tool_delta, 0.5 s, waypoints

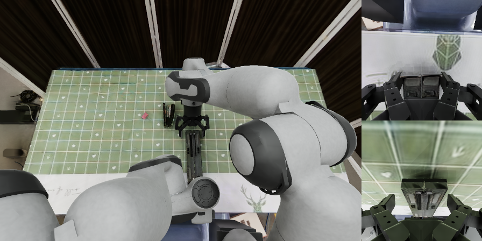R 46 825 248, 0 72 -70, 100 2 2, 85. L 58 837 13, 0 100 2, -100 0 -4, 60. Camera 860, 0 93 37, 100 0 0

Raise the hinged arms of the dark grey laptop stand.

R509507499496504500460 L499496509501501499460
